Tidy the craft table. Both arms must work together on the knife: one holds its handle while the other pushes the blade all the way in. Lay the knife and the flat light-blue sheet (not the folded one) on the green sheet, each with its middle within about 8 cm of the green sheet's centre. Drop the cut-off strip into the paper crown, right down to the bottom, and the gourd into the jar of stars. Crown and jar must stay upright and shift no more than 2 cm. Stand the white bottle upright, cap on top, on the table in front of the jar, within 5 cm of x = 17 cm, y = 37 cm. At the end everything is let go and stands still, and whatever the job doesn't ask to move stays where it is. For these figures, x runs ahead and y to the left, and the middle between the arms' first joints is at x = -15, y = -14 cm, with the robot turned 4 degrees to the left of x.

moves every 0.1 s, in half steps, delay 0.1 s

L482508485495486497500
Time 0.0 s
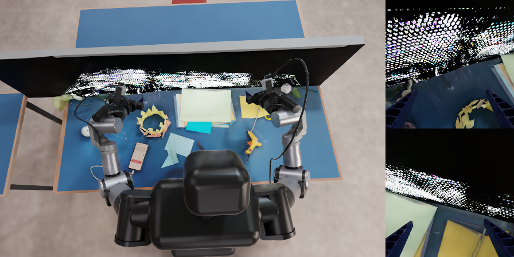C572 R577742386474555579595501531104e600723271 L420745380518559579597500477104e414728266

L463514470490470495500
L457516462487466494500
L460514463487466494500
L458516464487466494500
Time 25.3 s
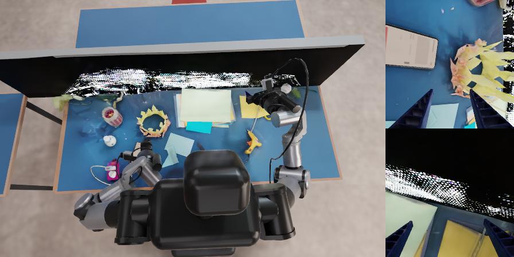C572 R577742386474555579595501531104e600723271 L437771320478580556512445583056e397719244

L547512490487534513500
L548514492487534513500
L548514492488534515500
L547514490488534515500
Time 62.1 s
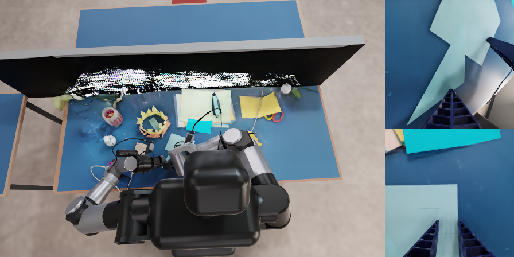C572 R492796319515589543594500467010e541707305 L467795299569570516568429517000e393713239

R497502497500498500491 L497504499
R499502496500500500493 L497504499
R499502496500500500493 L497504499
R499500498500500500493 L497504499
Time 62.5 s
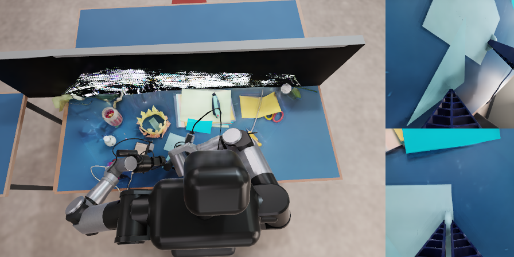C572 R492797319515589543594500467008e541707305 L467795299569570516568429517000e393713239

L497504499
L497504499
L497504499
L497504499
L497504499
L497504499
L497504499
L497504499
L497504499
L497504499
L497504499
L497504499
L497504499
R504480499 L497504499
R506460498 L497504499
R525448500 L497504499
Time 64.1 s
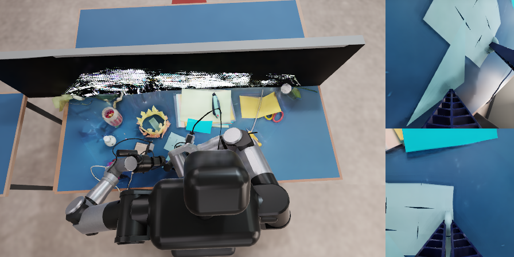C572 R493793318515589543594500467008e542705306 L467795299569570516568429517000e393713239

R544446498 L497504499
R536462500 L497504499
R532458506500498500493 L497504499
R537446511500496500493e535444528 L497504499
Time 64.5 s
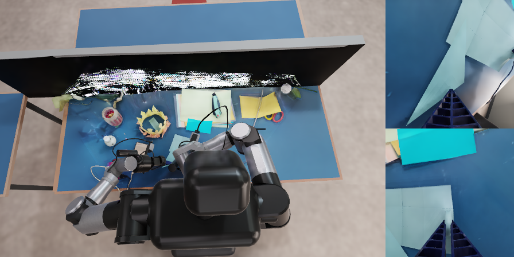C572 R500784317515589542595500468008e549700310 L467795299569570516568429517000e393713239

R530454515e526442527 L497504499
R521452525502492499493 L497504499
R522444533502488499493 L497504499
R520434542503488501493 L496504499
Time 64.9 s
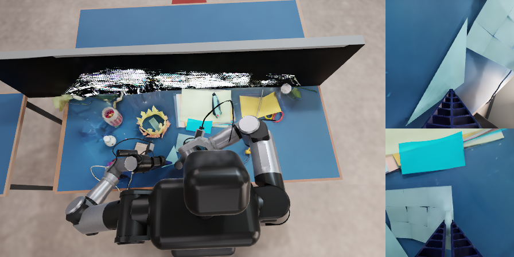C572 R506774321513589543596500473008e555691314 L467795299569570516568429517000e393713239

R510460524501494502493 L497504499
R505462532503492501493e514448510 L497504499
R505454545500488500493e520438510 L497504499
R507446559504488499493 L497504499
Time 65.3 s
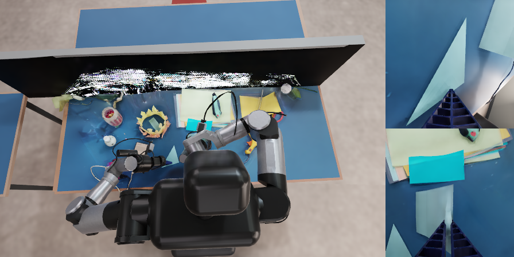C572 R507765327509590544598500480008e560682316 L467795299569570516568429517000e392712239

R497460560503492501493 L489484499
R489468567503492501493 L484462501
R490474565 L484454503
R486482566502496499493 L480456509500502506519
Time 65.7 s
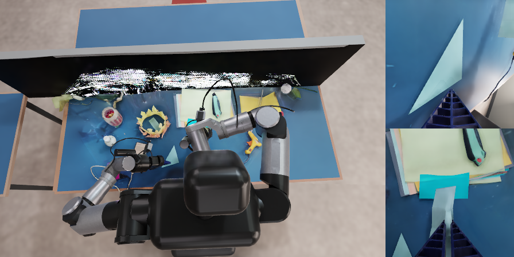C572 R506759339506589545599500487008e563676317 L464790299569571516568429517000e390708239

R479488570500494500493 L473458513499502511519
R477488575501496502493 L471454520501502510513
R486490547 L483470512
R486490547503498501493e489510499 L480470515498502507522
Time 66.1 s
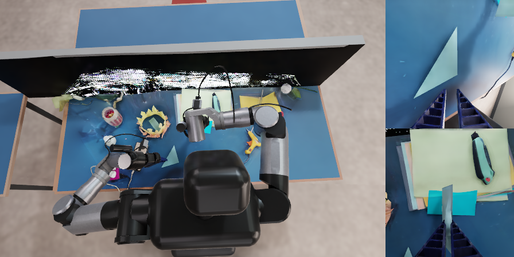C572 R503758351505589545599500490008e560675317 L459783302564575515573434517018e386701241

R478492560500494500493e481512500 L472462518498500511522
R478492573500496500493 L465454527500500513512
R487494549 L479470513500502506500
R487490549503498501493 L478470516501502508521
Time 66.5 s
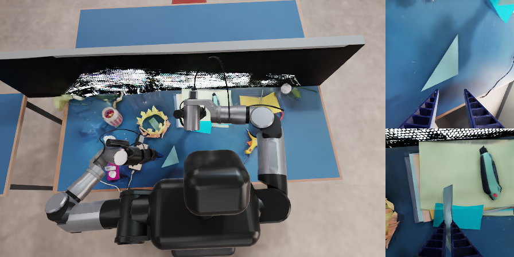C572 R499757362503589545600500494008e556676317 L453777305559579514577439519039e383694245

R481490561501494502493 L470462517498502511521
R477488575501494502493 L467454526498502513512
R487492549 L480470517500500506500
R493498547503498501493 L477464518501500508522
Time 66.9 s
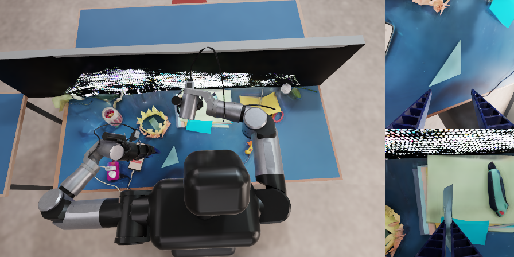C572 R495756372500589545600500499008e551677316 L448771308554583512581445520060e382688247

R489502561502494499493 L462454519498502513521
R493502559 L464454525500502513512e497474516
R506512542501500502493 L464456525498500513523e499478515
R518524534 L460450526496500514522
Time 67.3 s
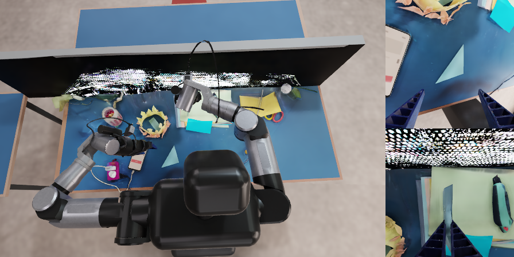C572 R493758382498589545600500503008e544680315 L441762311546588510586453521091e381682250

R520528523 L465454527499500511512
R527538512 L482478515
R539550508 L495494504
R538542506
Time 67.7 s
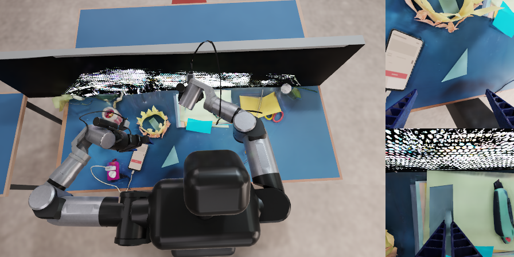C572 R499766385498589545600501502008e545684314 L436757314542590510588457521103e381679252

R535540505
R539548504
R541546503
R539544502
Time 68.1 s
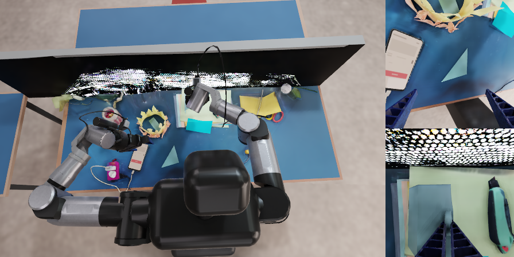C572 R504774386498589545600501502008e550688314 L436757314542590510588457521103e381679252

R544548506
R541538503
R535532503
R532530506
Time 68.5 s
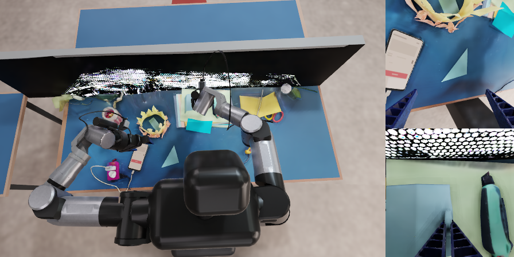C572 R511783386498589545600501503008e554693314 L436757314542590510588457521103e381678252

R537532502
R525516504
R520512504
R518514504
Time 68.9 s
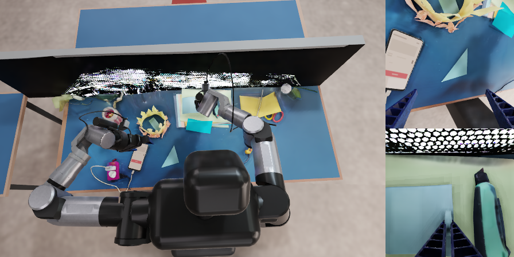C572 R516788386498589545600501503008e556695313 L436757314542590510588457521103e381678252

R523516505
R518512504
R516508505
R516508505
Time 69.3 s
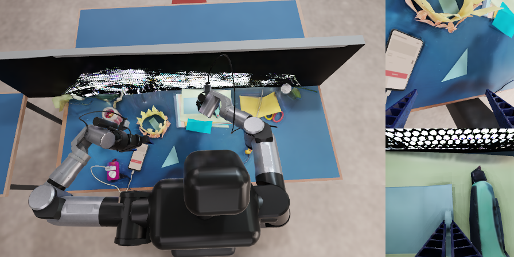C572 R518791386498589545600501502008e557697312 L436757314542590510588457521103e381678252

R517508507
R516508505
R512504504
R508500504
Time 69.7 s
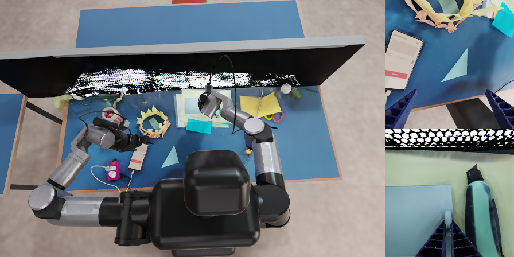C572 R520793386498589545600501502008e558697312 L436757314542590510588457521103e381678252

R506498504
R506498504
R506498504
R506498504
R505498503
hold
